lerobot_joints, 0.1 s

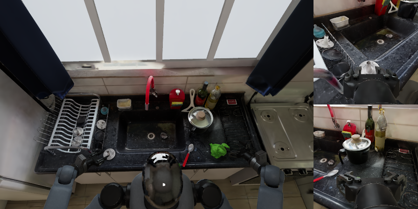R joints -128 52 109 122 50 -34 -51, 294 -465 159, 76 28 -58, 35 -94 0, 103. L joints 148 -41 -99 -126 -49 16 42, 285 354 52, 57 -47 -68, -64 -77 0, 44. Camera -84 23 1232, 54 -2 -84, -3 -100 0
{"right_j1.pos": -128.4, "right_j2.pos": 52.4, "right_j3.pos": 109.3, "right_j4.pos": 121.5, "right_j5.pos": 50.2, "right_j6.pos": -34.5, "right_j7.pos": -51.1, "right_grip.pos": 100, "left_j1.pos": 148.0, "left_j2.pos": -40.6, "left_j3.pos": -99.0, "left_j4.pos": -125.9, "left_j5.pos": -49.1, "left_j6.pos": 16.5, "left_j7.pos": 42.3, "left_grip.pos": 43}

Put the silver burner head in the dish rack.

{"right_j1.pos": -128.4, "right_j2.pos": 52.4, "right_j3.pos": 109.3, "right_j4.pos": 121.5, "right_j5.pos": 50.2, "right_j6.pos": -34.5, "right_j7.pos": -51.1, "right_grip.pos": 100, "left_j1.pos": 147.6, "left_j2.pos": -39.4, "left_j3.pos": -97.8, "left_j4.pos": -126.1, "left_j5.pos": -49.2, "left_j6.pos": 16.7, "left_j7.pos": 40.9, "left_grip.pos": 42}
